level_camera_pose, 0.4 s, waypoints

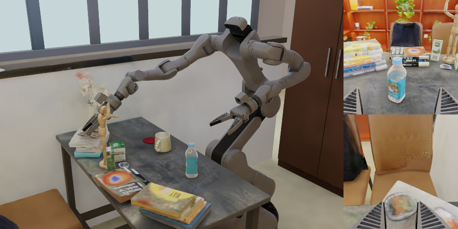R -454 737 1766, -66 65 -39, -51 0 86, 51. L 238 669 1634, -76 37 -53, -57 0 82, 119. Camera 868, 0 34 94, 100 0 0
R387684692434565461449500586051 L560667658424537447443500582119

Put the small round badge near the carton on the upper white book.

R381687693433564463451500587046
